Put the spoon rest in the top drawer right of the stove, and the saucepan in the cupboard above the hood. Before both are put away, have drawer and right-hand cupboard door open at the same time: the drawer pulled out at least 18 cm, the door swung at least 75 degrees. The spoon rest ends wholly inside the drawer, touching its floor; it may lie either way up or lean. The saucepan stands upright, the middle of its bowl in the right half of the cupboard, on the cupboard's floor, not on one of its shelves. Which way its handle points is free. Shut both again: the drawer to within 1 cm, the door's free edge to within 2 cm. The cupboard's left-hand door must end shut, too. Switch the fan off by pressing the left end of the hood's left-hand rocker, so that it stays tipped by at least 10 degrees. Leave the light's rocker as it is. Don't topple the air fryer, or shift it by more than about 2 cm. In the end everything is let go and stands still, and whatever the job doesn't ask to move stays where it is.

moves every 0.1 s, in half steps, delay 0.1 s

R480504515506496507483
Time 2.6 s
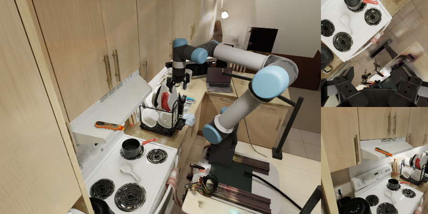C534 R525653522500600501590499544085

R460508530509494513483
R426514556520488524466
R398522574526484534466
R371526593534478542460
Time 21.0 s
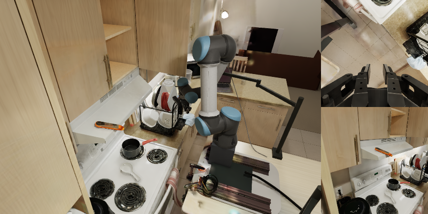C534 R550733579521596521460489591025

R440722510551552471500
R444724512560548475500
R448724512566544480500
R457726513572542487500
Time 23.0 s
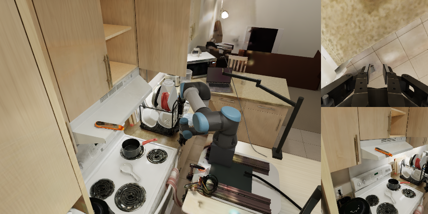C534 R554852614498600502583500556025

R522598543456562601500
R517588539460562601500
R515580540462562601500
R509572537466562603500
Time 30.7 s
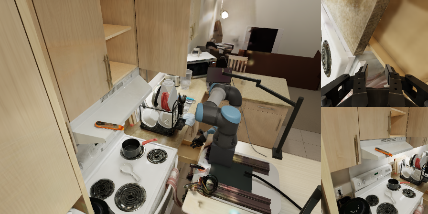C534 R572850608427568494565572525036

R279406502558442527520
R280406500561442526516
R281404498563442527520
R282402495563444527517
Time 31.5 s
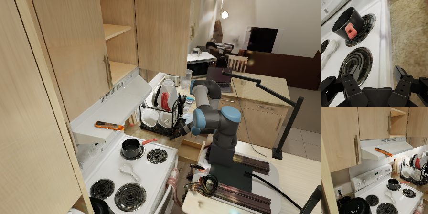C534 R519827609418556489525553581067

R279418469571440524500
R279430460571440522500
R292450449566444519500
R306466439561448517500
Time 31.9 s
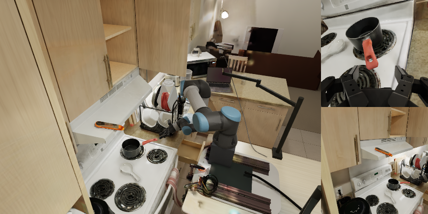C534 R493817606416552484499527596068

R341480440547456513500
R372492443538464509500
R414498456523476506500
R448504469514486502500
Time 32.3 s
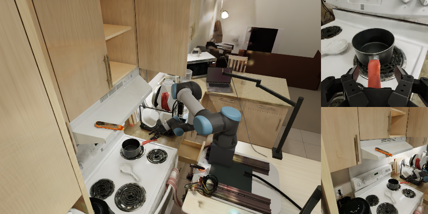C534 R471813599417551479477503597068

R472506479508492502500
R489508486
R496508489
R500508491
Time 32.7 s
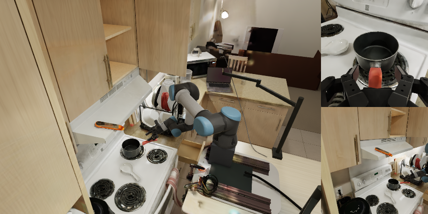C534 R468813597417551478474500597068

R499508493
R501506494
R501504498
hold
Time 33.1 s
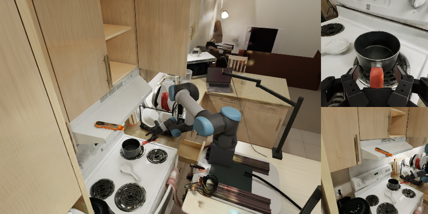C534 R468813597417552478474500597068

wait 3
R491516500499502497500
R481532498500502496500
R469550495501504494494
R461562493502504492494
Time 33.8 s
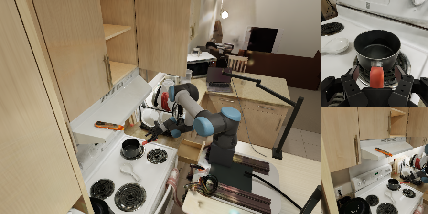C534 R467816596418553478475500597068

R459562492502504490492
R461560493502504492490
R471548496501502494495
R480538495
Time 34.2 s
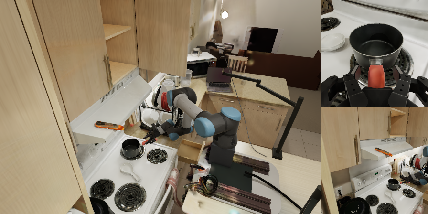C534 R463823596419555480476500597061

R488526497
R495516497
R496508498501500498460
R498504499500500500460
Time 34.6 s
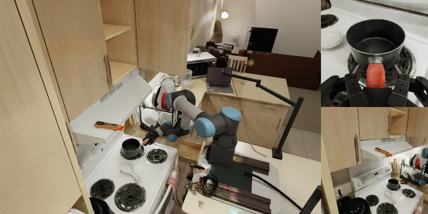C534 R461826596420556480476501597059

R499502497500500500460
hold
R499500497500500500460
R498500499500500500466
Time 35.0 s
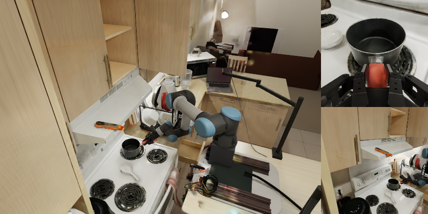C534 R461827596420557480476501597033

R500500500500500500467
R500500500500500500467
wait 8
R500478500499500506490
R500458500499500513490
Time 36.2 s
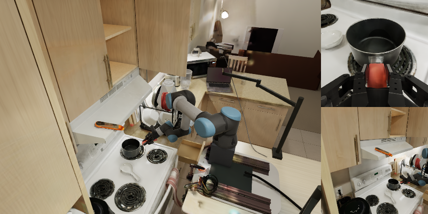C534 R461827595420557480476501597033

R501438498497502516490
R500420500497504521490
R501406498499514517490
R501398494499522513490
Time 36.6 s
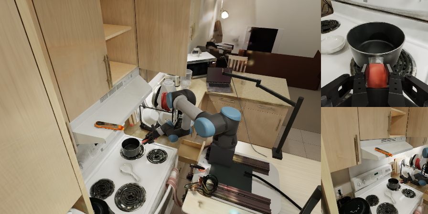C534 R461821594416551480477501597033

R502392486501536507490
R503388479501546503490
R504384471502560501490
R506378468502570501490
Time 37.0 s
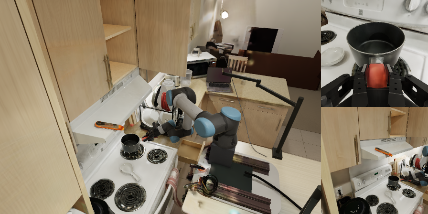C534 R462811592414549491490501599033

R510370463502582501490
R514362460503592503490
R521352459502598505490
R530344459504600506490
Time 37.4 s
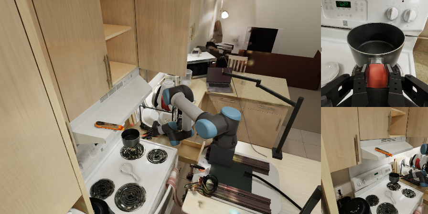C534 R463796586417551523527500596033

R542332457504600506490
R553324456504598506490
R565312455502596505490
R575302453502594505490
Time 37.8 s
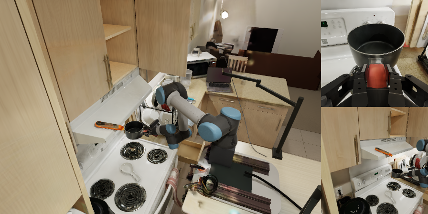C534 R467780582431551552560499580033

R583294448503592503490
R591290445503590503490
R596290439504586502490
R603290435504584502490
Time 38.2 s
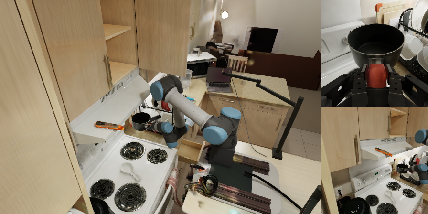C534 R478754575459550576588500548033

R605294429504580502490
R607296426504576502490
R605300425504568502490
R604302422504562502490
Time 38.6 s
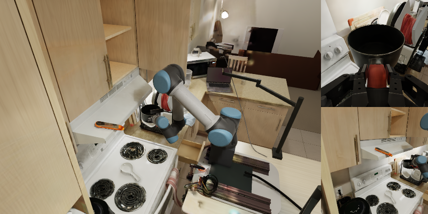C534 R490731567486550585599499516033

R594306424504550502490
R587308426504542502490
R567300427504528500490
R550294430504518500490
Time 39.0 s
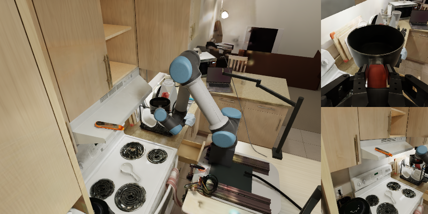C534 R500711559503550587600499497033

R525286437504506502490
R506280443504496502490
R482278452504488502490
R465276462504480502490
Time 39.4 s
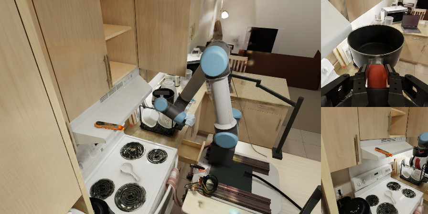C534 R503687551506549587600499493033

R443278480501476503490
R427280497499472502490
R416284516499470502490
R410286533499470502490
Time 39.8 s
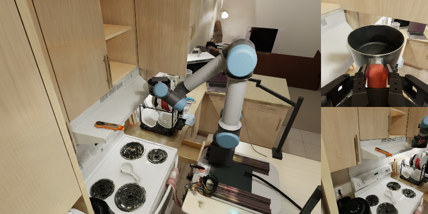C534 R497661548498549587600499503033

R414302544501472503490
R422316550501474503490
R437348546501480503490
R451374539502484501490
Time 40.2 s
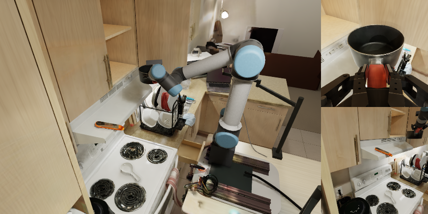C534 R486639553487549586599499515033

R468412527502488501490
R481440518502494501490
R491462509
R497476505
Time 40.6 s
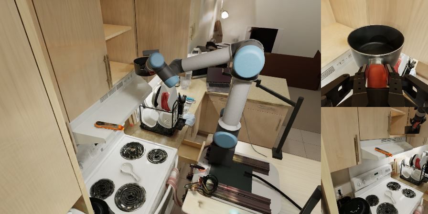C534 R481628556483549585598499520033

R501482503
R503486503
R504488502
R504492502
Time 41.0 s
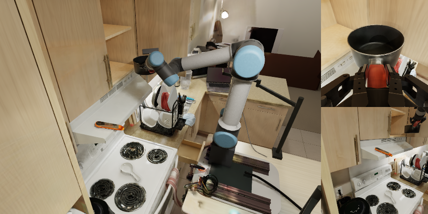C534 R480626557482549585598499521033

R502496501
hold
hold
hold
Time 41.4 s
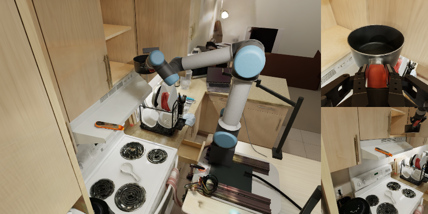C534 R481625557482549586598500520033

hold
R477500511502498501490
R455498526502496501490
R414498548502492501490
R379498568502490501490
R345500587502486501490
R322504601502482501490
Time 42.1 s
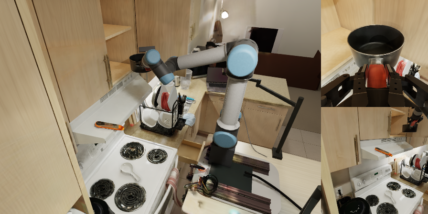C534 R472624562480548586597500523033

R307508609502480501490
R300510615502476501490
R296516618501474498490
R295520619501474498490
